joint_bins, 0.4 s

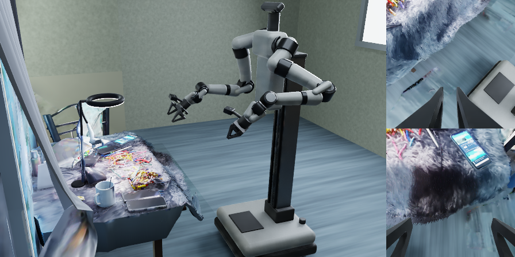R joints 20 14 -2 -122 -5 51 0, 526 -237 150, 73 -11 -67, 3 -98 20, 89. L joints 48 56 41 -142 22 38 -49, 378 277 199, 46 -46 -76, -71 -71 0, 15. Torso joints 720. Base. Camera 1052 1779 835, -29 -89 -34, -95 31 0

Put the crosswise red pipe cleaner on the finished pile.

128 128 128 128 128 128 128 252 128 128 128 128 128 128 128 42 128 143 123 128
